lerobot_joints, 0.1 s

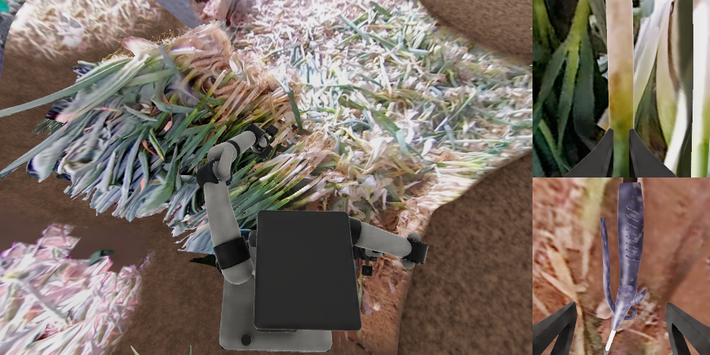R joints -3 88 -57 -99 -99 -22 -8, 133 -420 108, -1 0 -100, 7 100 -1, 67. L joints -106 17 -109 -69 113 43 -9, 491 77 470, 25 -15 -96, -60 -80 -3, 10. Camera -199 39 1558, 46 1 -89, 3 -100 0
{"right_j1.pos": -3.2, "right_j2.pos": 87.8, "right_j3.pos": -57.0, "right_j4.pos": -99.1, "right_j5.pos": -99.2, "right_j6.pos": -21.8, "right_j7.pos": -8.0, "right_grip.pos": 74, "left_j1.pos": -106.0, "left_j2.pos": 16.6, "left_j3.pos": -108.8, "left_j4.pos": -69.1, "left_j5.pos": 113.2, "left_j6.pos": 43.2, "left_j7.pos": -8.5, "left_grip.pos": 11}

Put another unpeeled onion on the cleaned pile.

{"right_j1.pos": -3.2, "right_j2.pos": 87.8, "right_j3.pos": -57.0, "right_j4.pos": -99.1, "right_j5.pos": -99.2, "right_j6.pos": -21.8, "right_j7.pos": -8.0, "right_grip.pos": 75, "left_j1.pos": -106.9, "left_j2.pos": 16.8, "left_j3.pos": -109.5, "left_j4.pos": -74.0, "left_j5.pos": 116.0, "left_j6.pos": 43.1, "left_j7.pos": -5.3, "left_grip.pos": 8}
